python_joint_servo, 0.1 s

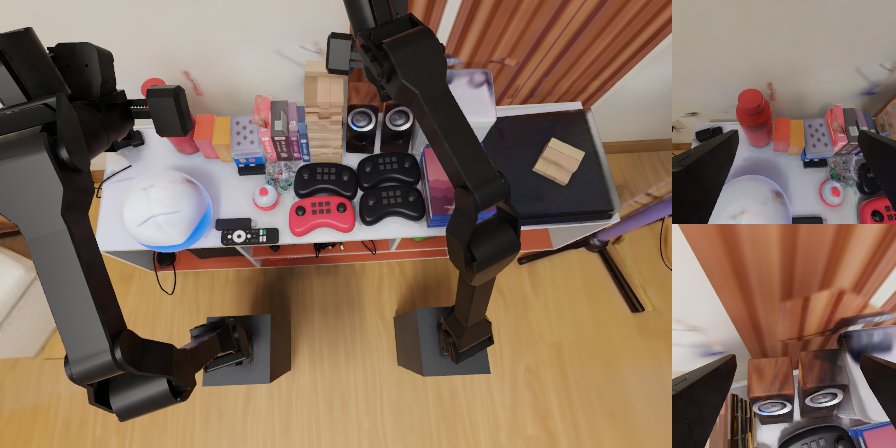R joints 24 114 123 -58 25 25, 494 -90 285, 71 -14 -69, -19 -98 1, 86. L joints 16 79 100 -61 13 11, 355 288 370, 78 -2 -63, -2 -100 0, 85. Camera 12 13 810, 31 -1 -95, -4 -100 -1
right.servo_j([0.416, 1.997, 2.143, -1.009, 0.432, 0.439])
right.gripper.move(0.086)
left.servo_j([0.274, 1.383, 1.751, -1.069, 0.229, 0.185])
left.gripper.move(0.085)

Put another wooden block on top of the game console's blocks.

right.servo_j([0.572, 2.136, 2.313, -1.009, 0.428, 0.458])
